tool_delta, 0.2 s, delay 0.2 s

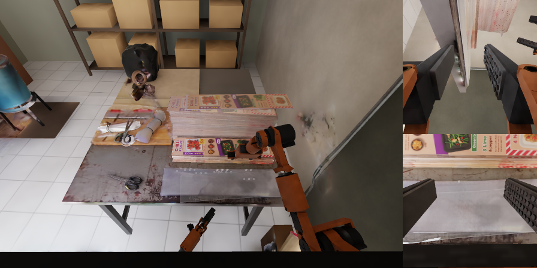R 179 712 506, 1 90 44, 100 -1 -1, 72. L 47 878 322, 61 1 79, 1 -100 0, 33. Base. Camera 896, 0 74 68, 100 0 0

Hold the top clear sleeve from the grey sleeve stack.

R500494500500499500500 L497494502500500500502 B500500500
